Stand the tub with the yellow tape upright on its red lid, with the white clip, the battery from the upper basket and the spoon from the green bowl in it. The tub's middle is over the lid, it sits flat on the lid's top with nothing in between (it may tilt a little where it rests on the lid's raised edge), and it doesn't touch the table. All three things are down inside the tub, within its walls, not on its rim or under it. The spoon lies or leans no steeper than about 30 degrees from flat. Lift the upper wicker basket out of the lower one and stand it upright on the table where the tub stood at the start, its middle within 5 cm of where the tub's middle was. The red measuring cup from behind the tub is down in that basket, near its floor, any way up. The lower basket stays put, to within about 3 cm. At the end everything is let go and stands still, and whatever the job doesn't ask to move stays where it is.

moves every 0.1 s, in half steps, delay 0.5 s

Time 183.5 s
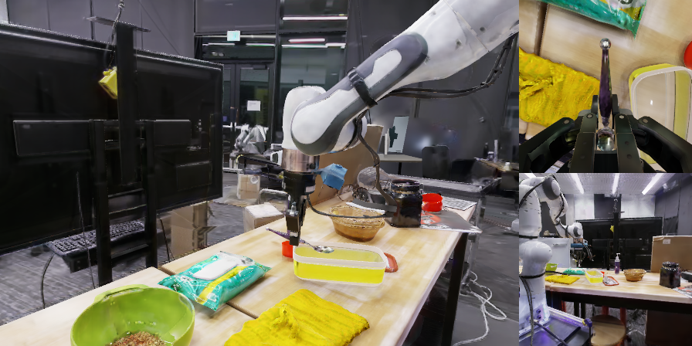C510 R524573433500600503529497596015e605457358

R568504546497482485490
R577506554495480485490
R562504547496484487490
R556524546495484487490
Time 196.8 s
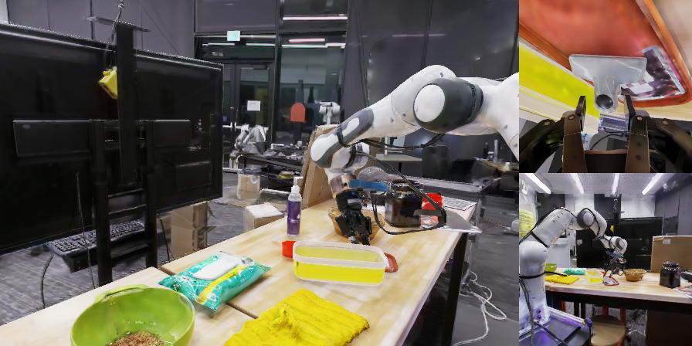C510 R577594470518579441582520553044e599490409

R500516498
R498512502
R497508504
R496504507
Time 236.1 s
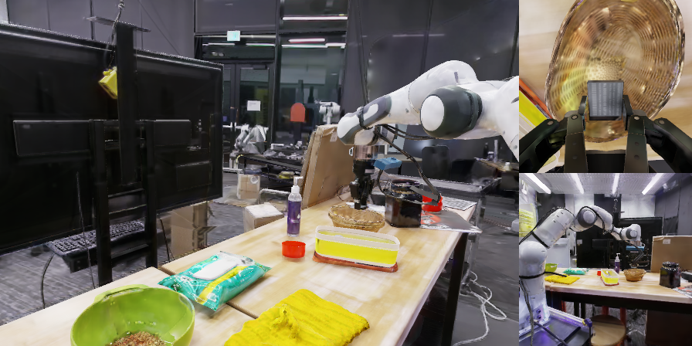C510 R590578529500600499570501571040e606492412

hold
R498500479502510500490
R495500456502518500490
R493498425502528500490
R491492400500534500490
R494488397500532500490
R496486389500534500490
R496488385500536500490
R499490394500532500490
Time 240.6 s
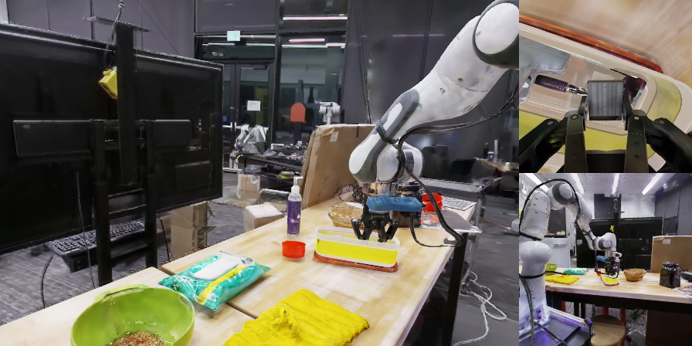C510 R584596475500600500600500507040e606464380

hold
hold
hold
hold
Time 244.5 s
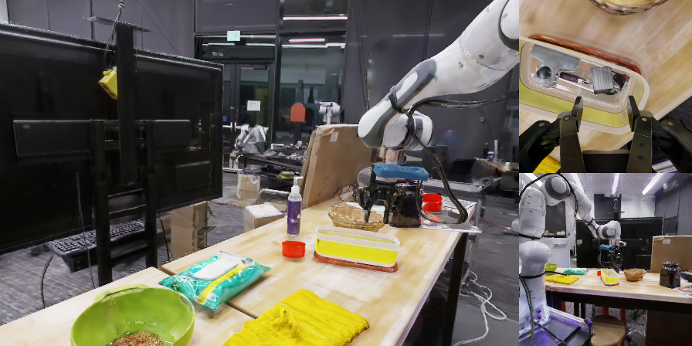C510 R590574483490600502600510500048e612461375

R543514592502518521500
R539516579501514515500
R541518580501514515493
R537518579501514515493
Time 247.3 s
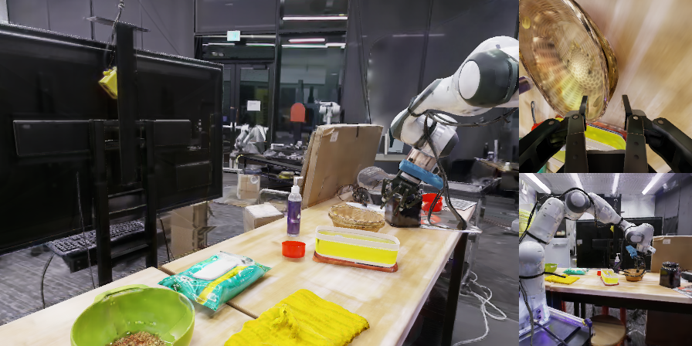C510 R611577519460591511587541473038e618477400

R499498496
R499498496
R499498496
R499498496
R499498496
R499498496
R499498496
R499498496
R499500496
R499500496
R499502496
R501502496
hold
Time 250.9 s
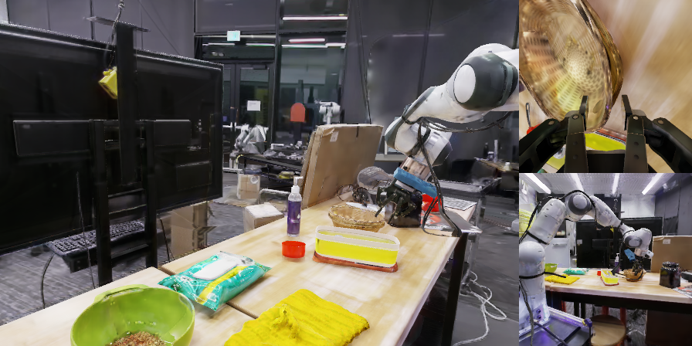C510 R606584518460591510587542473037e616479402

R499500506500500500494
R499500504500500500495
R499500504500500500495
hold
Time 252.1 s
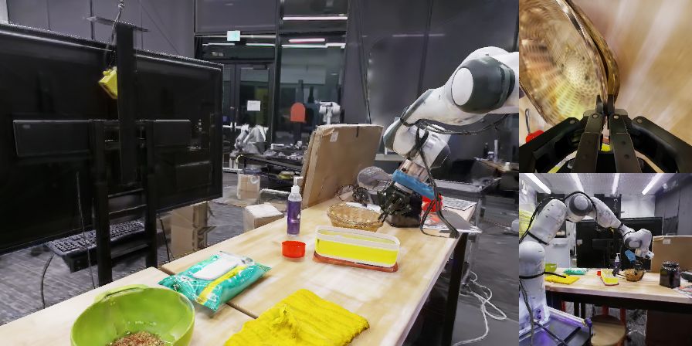C510 R606586520460591513587542473005e616479403

R500448498
R500404498
R502364492
R505358485
R508366479
R511410476495500497495
R511452476493500495495
R511482476493502495495
R511494478493502495495
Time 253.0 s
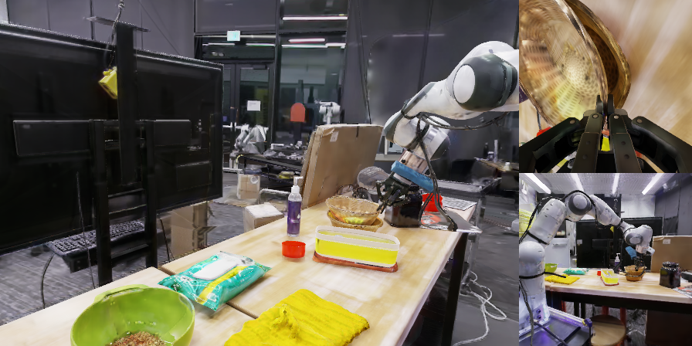C510 R605573523459590514586544474005e617477401

R510496480493502495495
R512496480493500495495
R510494482495500497495
R507490487
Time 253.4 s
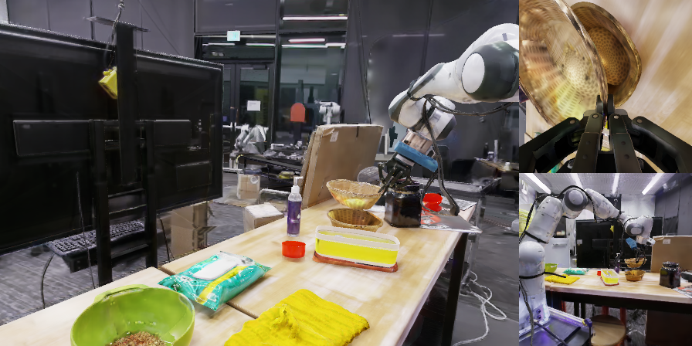C510 R605562523458590515586544474005e617474397

R502490490
R499492494
R499496496
R499500496
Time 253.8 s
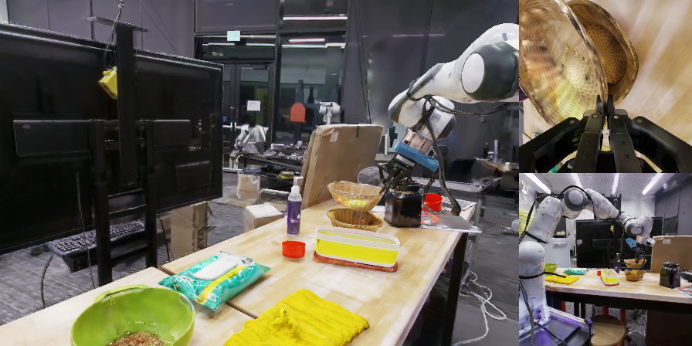C510 R606563521460591513587542473005e617474397

R499504496
R501504496
hold
hold
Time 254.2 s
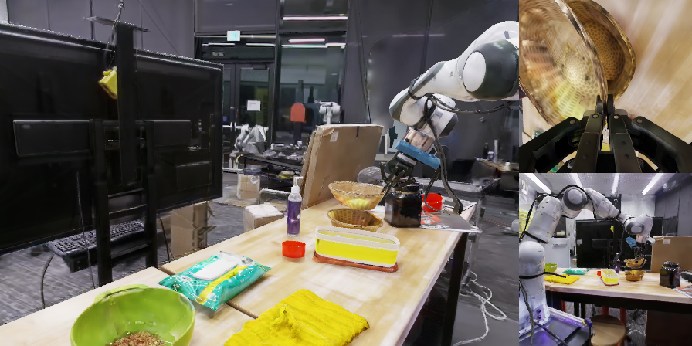C510 R606561520460591512587542473005e617474397

hold
hold
hold
hold
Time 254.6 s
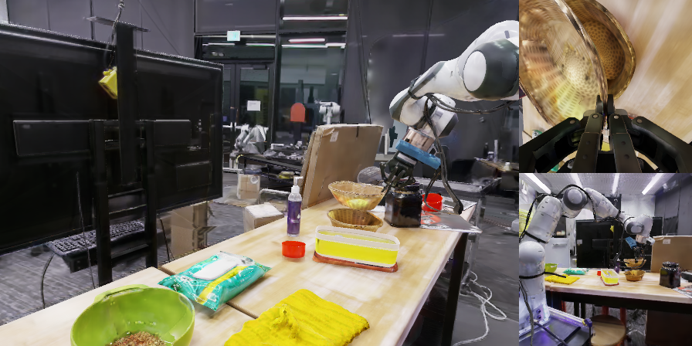C510 R606562520460591512587542472005e617473396

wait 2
R487500481502492498495
R478500459502486498495
R464500434502478498495
R458498416502474500495
R453496407502470500495
R465496428502478500495
R466496426502476500495
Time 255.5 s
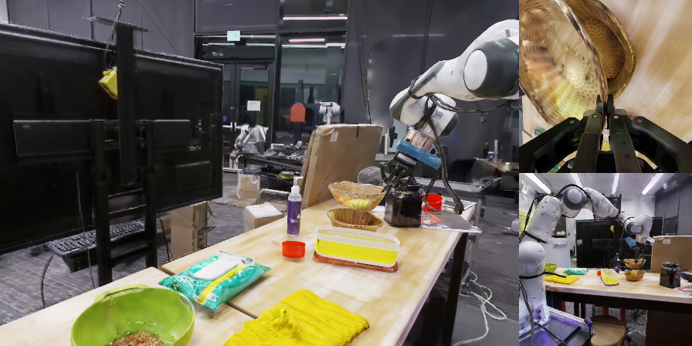C510 R605562518460591511587542474005e617472395

R465496422502474500495
R460498413502470500495
R467496430502476500495
R466494426502476500495
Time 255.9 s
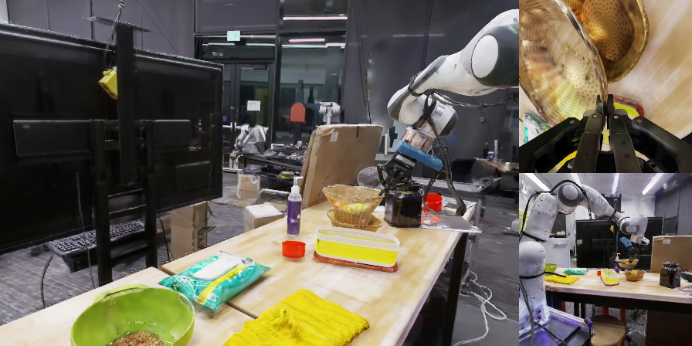C510 R599562506459591505590542485005e617468388

R465494422502474500495
R460494413502472500495
R469494431502478500495
R467492428502476500495
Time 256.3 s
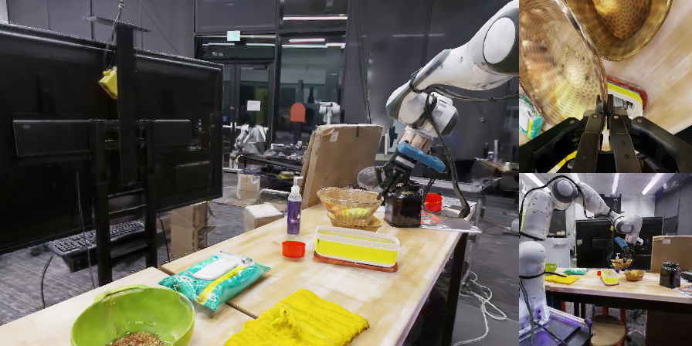C510 R594562496458591501591542495005e617464382

R466492424502474500495
R460494414502470500495
R469494433502476500495
R467492430502476500495
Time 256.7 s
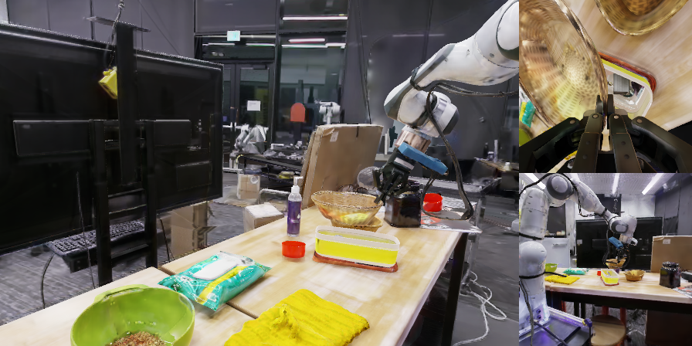C510 R588562485459591496591542506005e617461375

R468490426502474500495
R462490417502470500495
R471490433502476500495
R469490431502476500495
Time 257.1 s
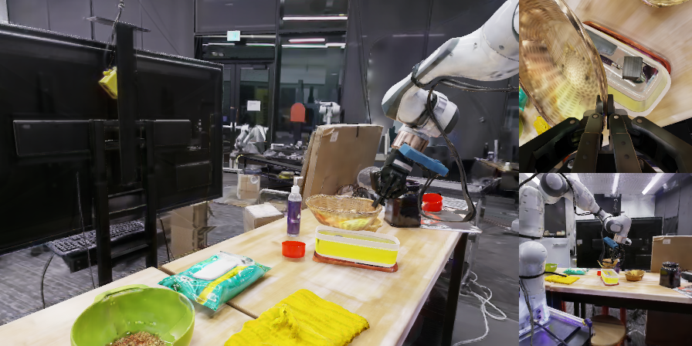C510 R583563475459591492590542516005e617459369

R468490426502474502495
R464490417502472502495
R470490437502478500495
R476514448502480500495
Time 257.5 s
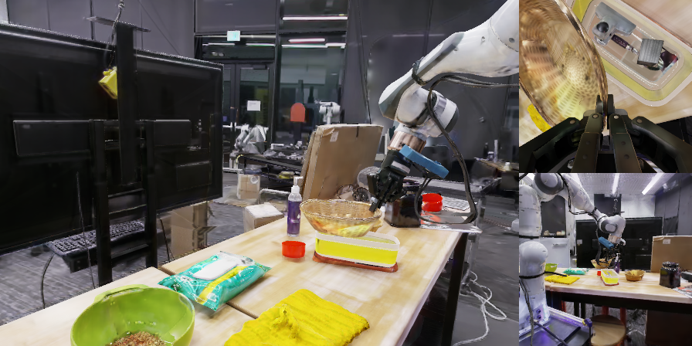C510 R578562464461591487587541527005e618457362

R482540458502482500495
R489570473502488500495
R494582491502492500495
R495572507
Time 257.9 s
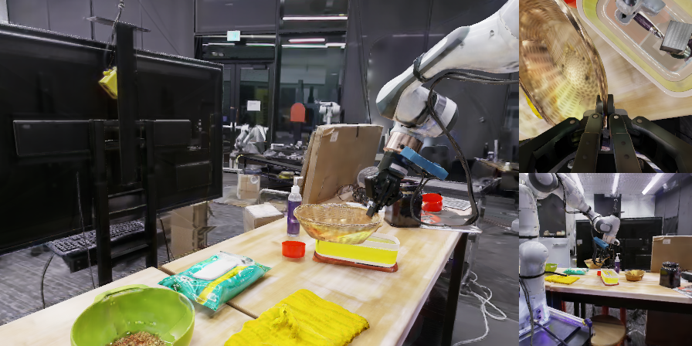C510 R573563454462591483584542536005e618456358

R491564516
R487554522503500505495
R483546523505502505495
R483540523505502505495
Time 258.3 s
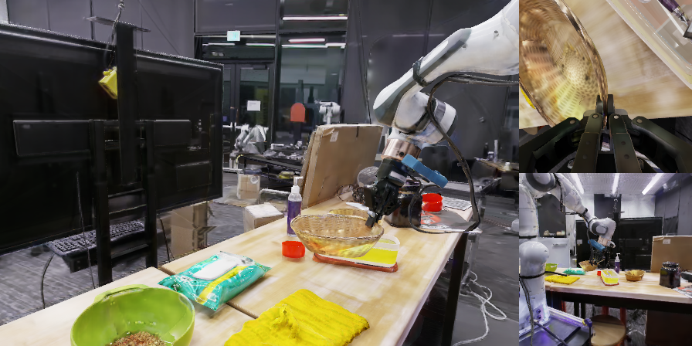C510 R572571446465591479581541541005e618456357

R483532523505502505495
R484526521503500505495
R484522521503500507495
R484520521503502507495
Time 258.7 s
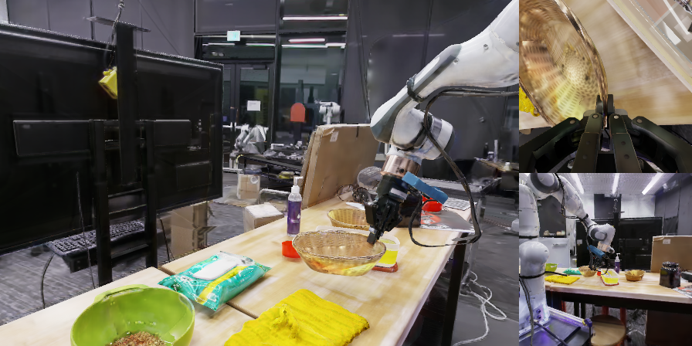C510 R573579446465591479581541542005e617456360

R483522523503502505495
R485522522503502505495
R485516522505502505495
R484510521505502505495
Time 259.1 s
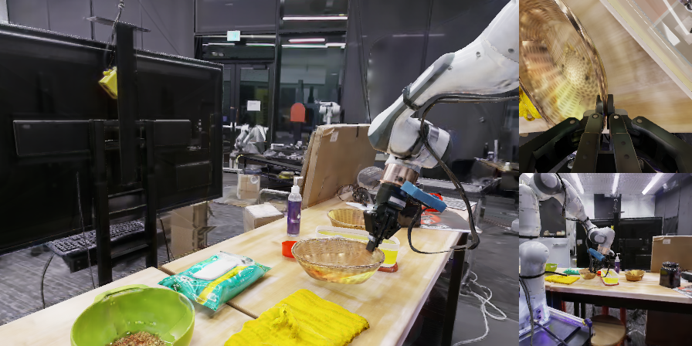C510 R573583446466591479581540542005e616457362

R484506521505502505495
R484502521503500505495
R484502521503500505495
R485502522503502505495
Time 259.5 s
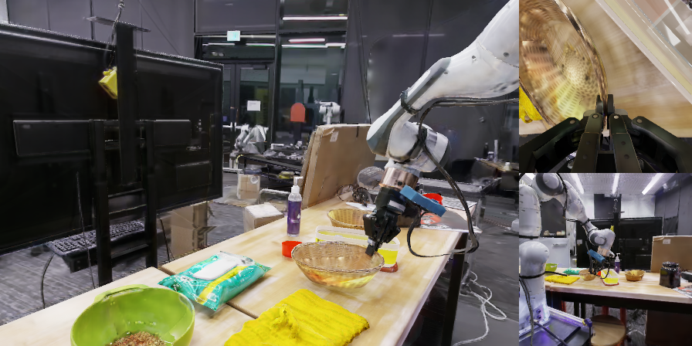C510 R573586446465591479581541542005e615457364

R488502520
R491500516
R495500513
R498500510
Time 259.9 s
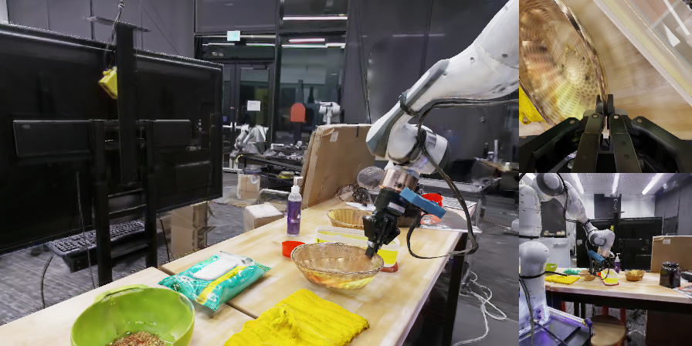C510 R572586446465591479581541542005e615457364

R501500506
hold
hold
R503500496
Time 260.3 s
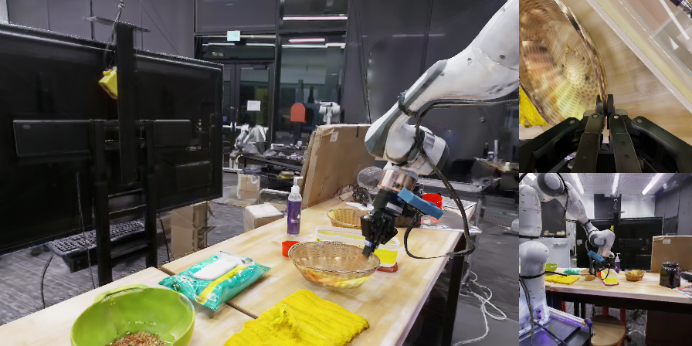C510 R571586448463591481581541542005e614458365

R503500496
R503500496
R503500496
R503500496
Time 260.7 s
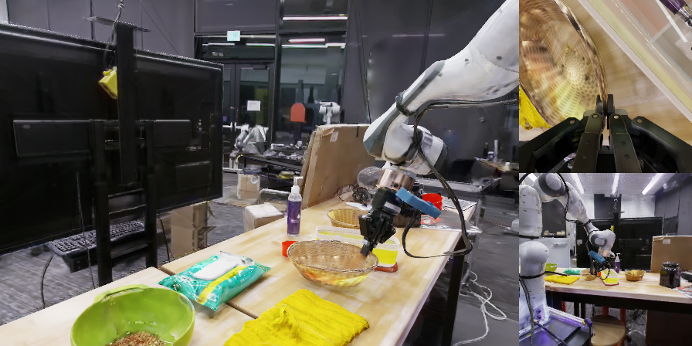C510 R570587449463591481581541542005e614458366

R503500496
R503500496
R501500496
R501500496
R501500496
R501500496
R501500496
R501500496500498500525
R501500496500498500525
R501500496500498500524
R501500496500500500514
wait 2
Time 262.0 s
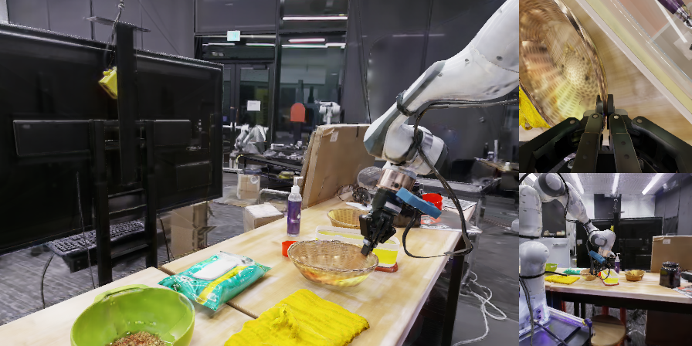C510 R571587449463591481581541542006e614458366

hold
hold
hold
hold
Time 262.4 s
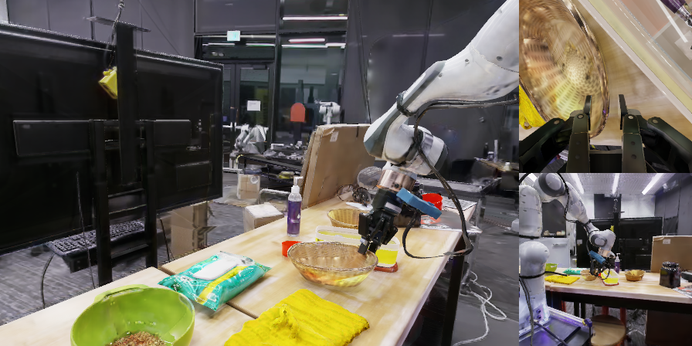C510 R571587449463591481581542542030e614458366

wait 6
R509474504
R518452510
R501432527501502494500
R479420545500504488500
R449438553502506482500
R424466554500506478500
R410492551501506476500
R431508541498504481500
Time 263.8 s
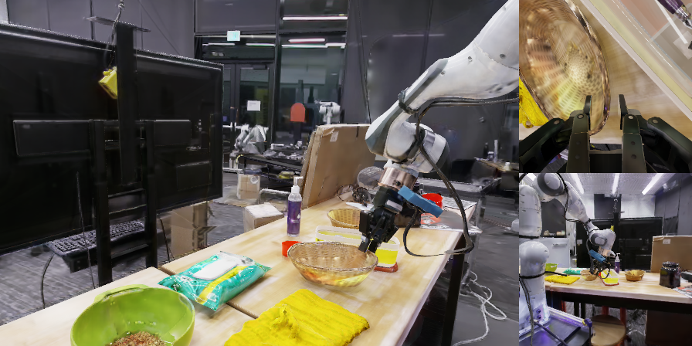C510 R571583450462591482580542542030e615457364

R431518549500504480500
R429520557502506480500
R418520565505508476500
R432518556504506482500
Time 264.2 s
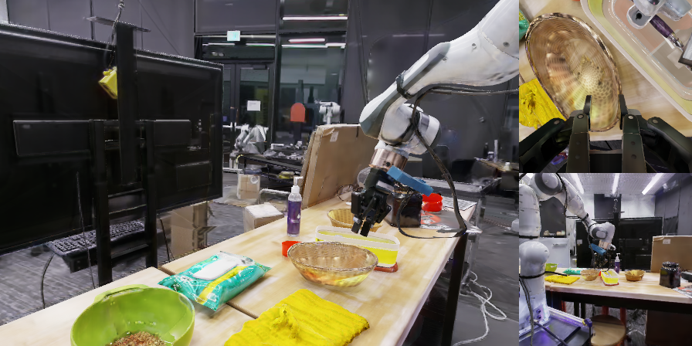C510 R564573455468594485584535541030e614457363

R425518556504506482500
R422518562504506480500
R413518566507508477500
R428518555504506482500
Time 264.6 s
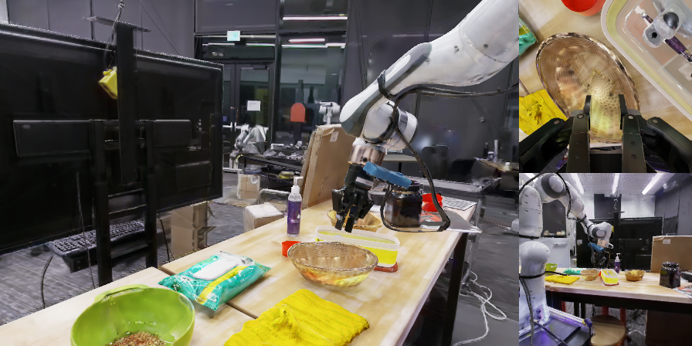C510 R553573459476596485587528540030e610459368

R422520554504506482505
R422520556502506480505
R413518560503508476500
R427516547502506480500
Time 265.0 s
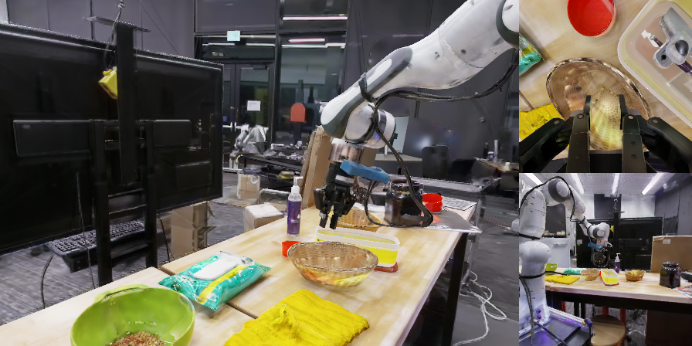C510 R543573465483598488590521538030e605462374

R427526547502506480500
R434534544502506482500
R438538545502506480500
R440538543502506482500
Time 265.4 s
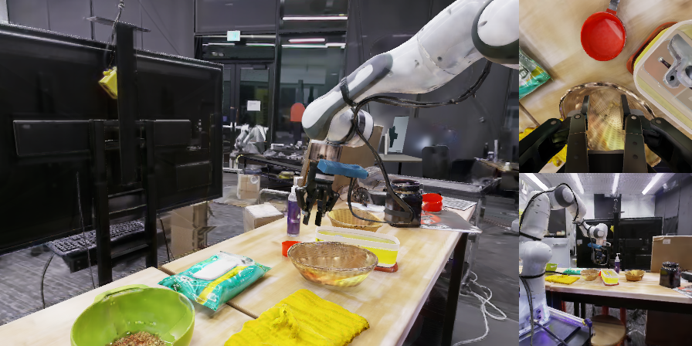C510 R533574470489599491592514537035e599466380

R452534537501504484500
R465536530501504486500
R479538524500502488500
R486538518502502490500
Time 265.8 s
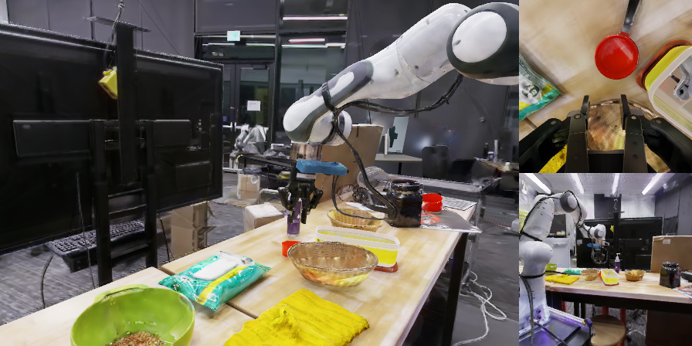C510 R525575474494599492593509535035e593471385

R491538515502502492500
R491536513502502492500
R489536514504502493500
R489536516504502493500
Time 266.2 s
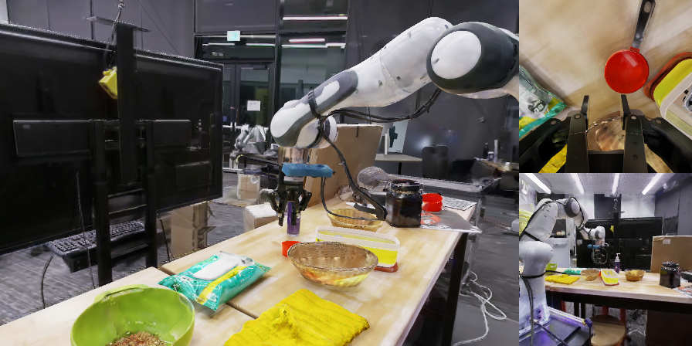C510 R520579477497600492594505534035e589475389

R486532518504502493500
R486528518505502495500
R486524518505502495500
R486520518505502495500
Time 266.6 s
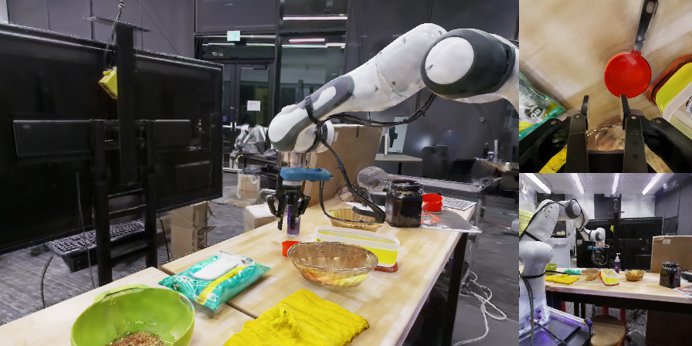C510 R520582476498600491594505534035e588477390

R487518516505502495500
R487518516505502495500
R489518514505502495500
R492516511
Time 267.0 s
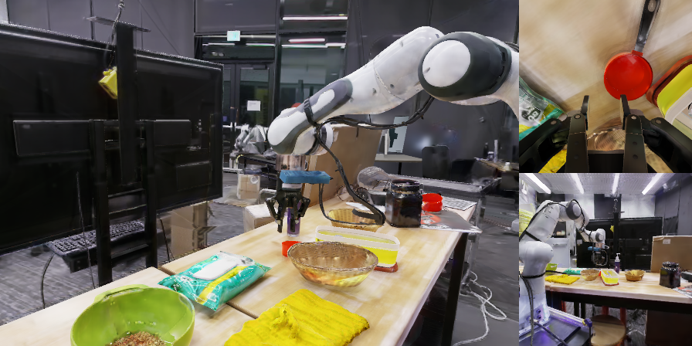C510 R520583477498600490594505534035e587478391

R496508507
R501502504
R504496503
R504494501
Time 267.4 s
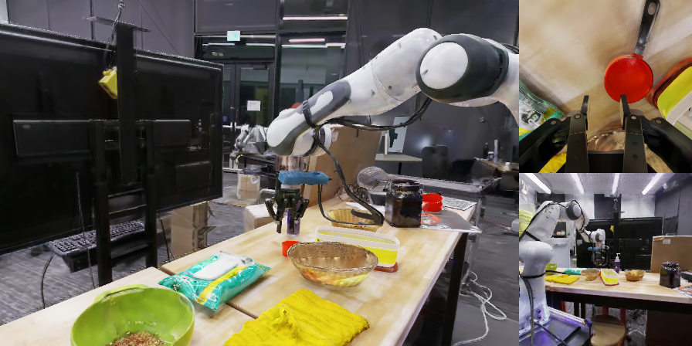C510 R519585478500600492594503533035e586479391

R503496496
R503496495
R503498495
R503498495
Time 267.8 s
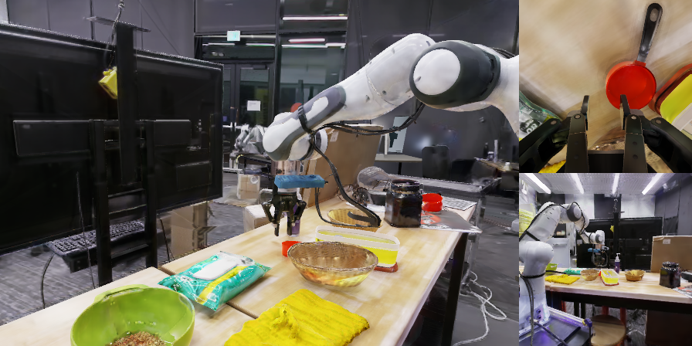C510 R518586479501600493594502533035e585480392

R503498495
R503498495
R503498495
R503498495
R503498495
R503498495
R503498495
R503498495
R503498495
R501500494
R501500496
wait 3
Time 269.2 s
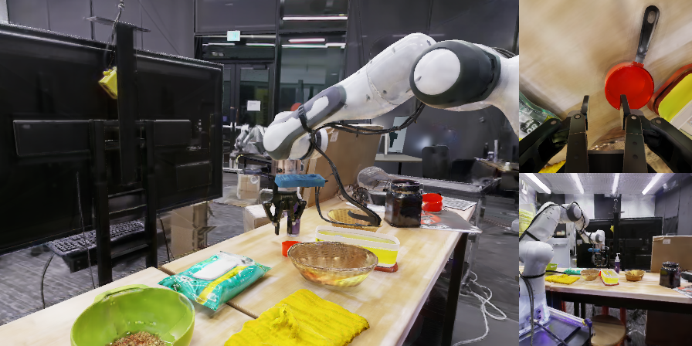C510 R519585479501600493594502533035e585480392

hold
R500520498
R500536498
R498542498
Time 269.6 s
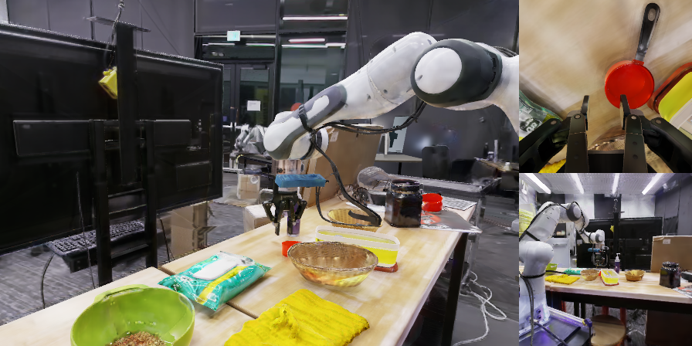C510 R519586478501600493594502533035e585480392

R495546503
R490546508
R487546512
R487542514
R487534516
R489532516
R489530516
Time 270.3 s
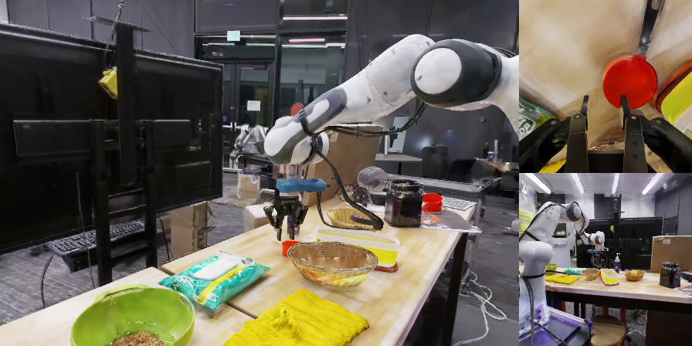C510 R520590476502600491594501533035e585480392

R489532514
R487530514
R487526516
R487520516
